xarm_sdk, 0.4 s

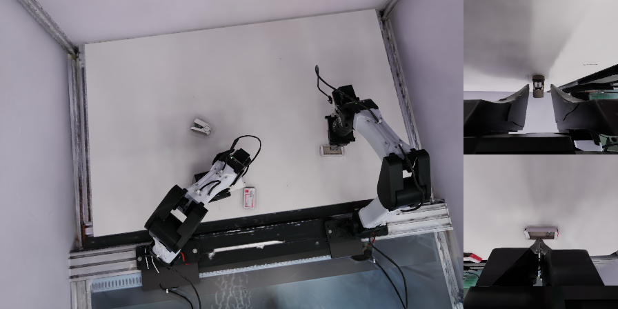R 279 -281 39, 0 0 -100, -10 -99 0, 0. L 185 189 27, -6 37 -93, -99 -17 -1, 43. Camera 61 96 1163, 20 -3 -98, -14 -99 0
right.set_servo_cartesian([279.0, -281.2, 39.0, -179.9, 0.1, -5.7])
right.set_gripper_position(0)
left.set_servo_cartesian([185.2, 188.8, 27.4, -179.6, 22.0, -80.0])
left.set_gripper_position(394)

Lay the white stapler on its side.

right.set_servo_cartesian([273.6, -282.8, 36.0, -179.8, 1.0, 19.7])
left.set_servo_cartesian([192.3, 188.8, 78.7, -179.4, 21.6, -78.8])
left.set_gripper_position(758)
